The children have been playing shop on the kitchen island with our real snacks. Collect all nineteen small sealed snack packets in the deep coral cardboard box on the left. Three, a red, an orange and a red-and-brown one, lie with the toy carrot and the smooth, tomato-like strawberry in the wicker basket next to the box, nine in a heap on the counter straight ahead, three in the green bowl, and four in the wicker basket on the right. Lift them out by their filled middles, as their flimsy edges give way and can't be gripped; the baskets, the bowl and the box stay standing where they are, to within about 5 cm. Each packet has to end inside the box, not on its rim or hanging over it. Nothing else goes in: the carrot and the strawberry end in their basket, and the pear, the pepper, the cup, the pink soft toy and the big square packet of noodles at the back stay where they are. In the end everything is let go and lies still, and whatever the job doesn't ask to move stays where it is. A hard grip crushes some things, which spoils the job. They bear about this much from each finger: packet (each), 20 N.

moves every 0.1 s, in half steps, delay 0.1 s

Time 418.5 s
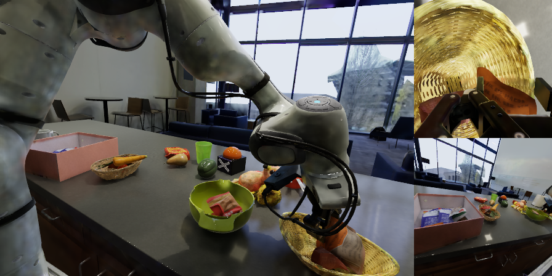C513 R577581360535591523576459550064e456463349

R497500500500500500505
hold
R498500499500500500493
R500500500500500500493
R500500500500500500495
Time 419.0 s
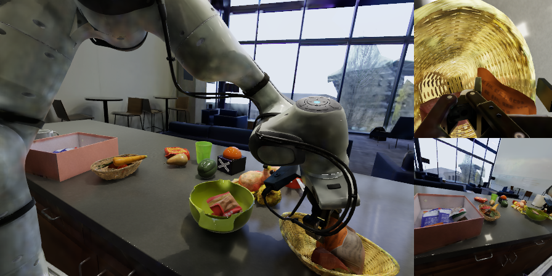C513 R577581361534591523576459550063e456463349

hold
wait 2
R498500499500500500506
R498500499500500500506
R500500500500500500505
hold
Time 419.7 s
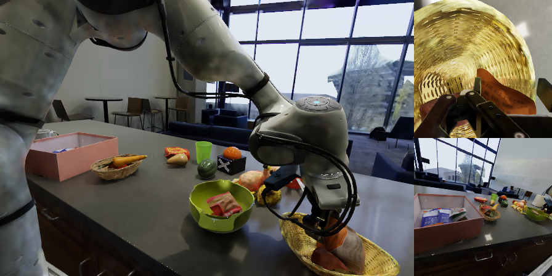C513 R576582360534591523576459550069e456462349

R502498501500498500493
R502498501500498500493
R502498501500500500494
hold
hold
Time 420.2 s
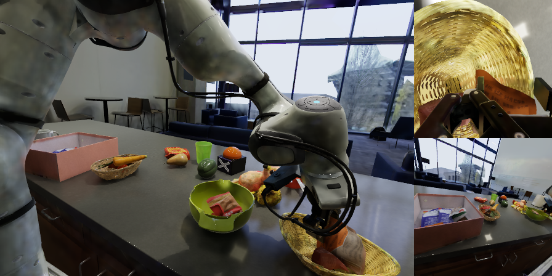C513 R576581360534591523576459551062e456462349

hold
R500500500500500500506
R500500500500500500506
R500500500500500500505
hold
R500500500500500500493
